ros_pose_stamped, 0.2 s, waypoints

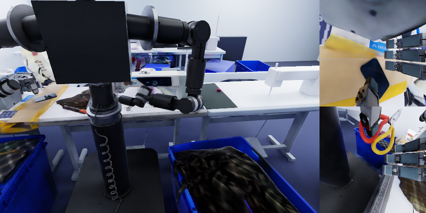R 98 104 87, -52 39 -76, -85 -26 45, 35, tips -108 -56 137, -126 -132 128, -81 -125 126, -52 -136 120. L 473 623 75, 3 0 -100, 72 69 2, 49, tips -110 62 134, -112 118 134, -87 136 134, -65 157 127. Camera -812 -185 621, 87 -10 -49, -11 -99 0
right_pose: {position: {x: 0.0976, y: 0.1035, z: 0.0871}, orientation: {x: 0.714, y: -0.608, z: -0.347, w: 0.021}}
right_gripper: {position: 0.0349}
right_thumb: {thumb_x: -0.1080, thumb_y: -0.0564, thumb_z: 0.1373}
right_index: {index_x: -0.1264, index_y: -0.1319, index_z: 0.1283}
right_middle: {middle_x: -0.0813, middle_y: -0.1254, middle_z: 0.1263}
right_ring: {ring_x: -0.0523, ring_y: -0.1360, ring_z: 0.1204}
left_pose: {position: {x: 0.4730, y: 0.6228, z: 0.0755}, orientation: {x: 0.392, y: 0.920, z: 0.006, w: 0.015}}
left_gripper: {position: 0.0486}
left_thumb: {thumb_x: -0.1101, thumb_y: 0.0616, thumb_z: 0.1339}
left_index: {index_x: -0.1124, index_y: 0.1176, index_z: 0.1336}
left_middle: {middle_x: -0.0875, middle_y: 0.1359, middle_z: 0.1337}
left_ring: {ring_x: -0.0655, ring_y: 0.1568, ring_z: 0.1268}

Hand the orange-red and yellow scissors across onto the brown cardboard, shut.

right_pose: {position: {x: 0.0899, y: 0.1409, z: 0.0842}, orientation: {x: 0.711, y: -0.552, z: -0.435, w: 0.021}}
right_gripper: {position: 0.0325}
right_thumb: {thumb_x: -0.1087, thumb_y: -0.0566, thumb_z: 0.1371}
right_index: {index_x: -0.1266, index_y: -0.1323, index_z: 0.1286}
right_middle: {middle_x: -0.0817, middle_y: -0.1259, middle_z: 0.1263}
right_ring: {ring_x: -0.0522, ring_y: -0.1357, ring_z: 0.1203}
left_pose: {position: {x: 0.4692, y: 0.6212, z: 0.0706}, orientation: {x: 0.392, y: 0.920, z: 0.004, w: 0.013}}
left_gripper: {position: 0.0476}
left_thumb: {thumb_x: -0.1100, thumb_y: 0.0621, thumb_z: 0.1336}
left_index: {index_x: -0.1124, index_y: 0.1175, index_z: 0.1336}
left_middle: {middle_x: -0.0872, middle_y: 0.1355, middle_z: 0.1336}
